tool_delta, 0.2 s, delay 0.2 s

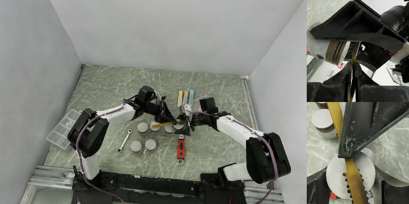R 115 795 352, -93 37 -1, -1 0 100, 55. L 100 742 358, 93 34 -15, 36 -90 23, 6. Camera 901, 0 85 53, 100 0 0

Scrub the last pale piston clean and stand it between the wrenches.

R503502501500502498459 L480489442489502513494
